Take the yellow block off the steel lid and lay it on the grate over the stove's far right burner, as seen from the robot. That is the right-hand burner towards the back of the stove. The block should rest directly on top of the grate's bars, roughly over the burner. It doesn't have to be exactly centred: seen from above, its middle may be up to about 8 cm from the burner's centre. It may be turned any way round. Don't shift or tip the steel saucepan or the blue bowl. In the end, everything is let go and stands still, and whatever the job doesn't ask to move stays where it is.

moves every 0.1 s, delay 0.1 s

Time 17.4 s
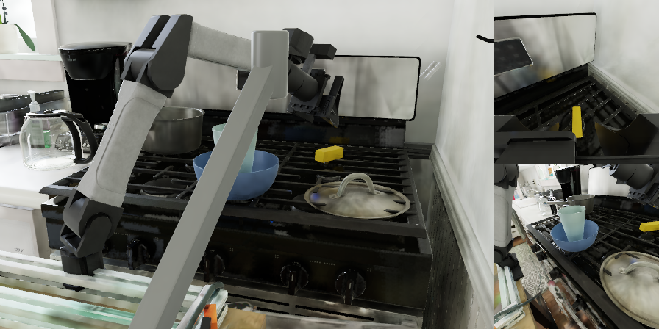C517 R551557505566547558566500425074

R490495492
R492493492
R494490495
R497488497
R500490499
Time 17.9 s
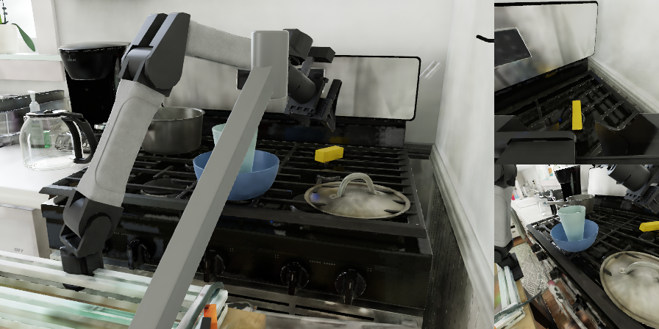C517 R549557502565550557566500425074

R501496500
hold
R501502501
R501502501
R501502501
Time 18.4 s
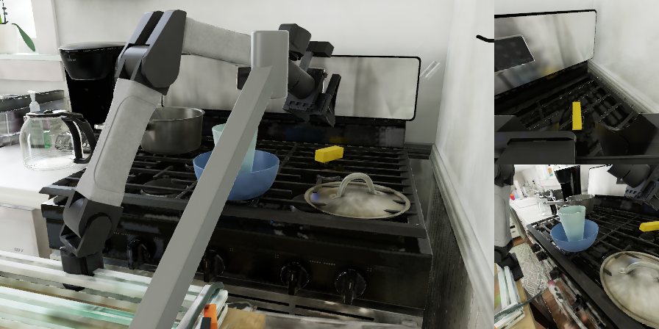C517 R549555502565549558566500425074

R501502501
R501502501
R501502501
R501502501
R501502501
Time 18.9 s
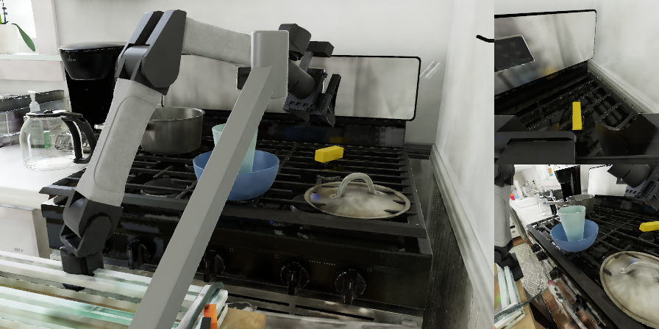C517 R549555502565549558566500425074

R501502501
R501502501
R501502501
R501502501
R501502501
